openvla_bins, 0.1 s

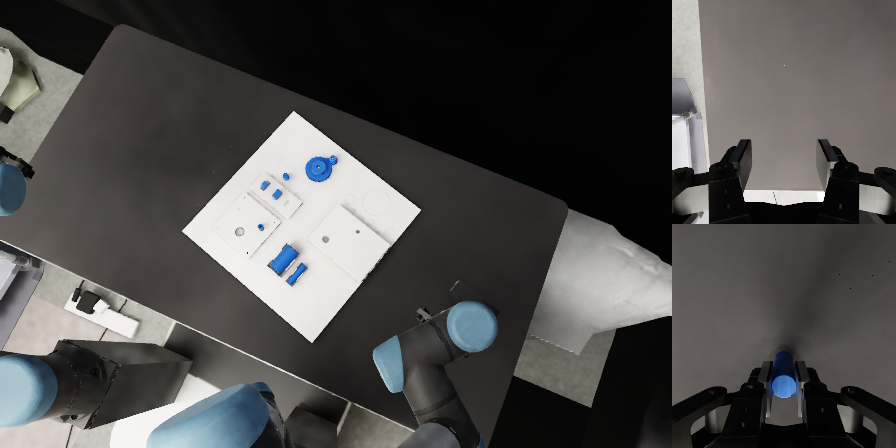R 209 225 1060, 0 24 97, 77 62 -16, 15. L -627 -109 1001, 0 24 97, 92 37 -9, 44. Camera 1130, 0 -24 -97

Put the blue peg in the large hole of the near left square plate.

128 127 124 128 128 128 0 128 128 128 128 128 128 133
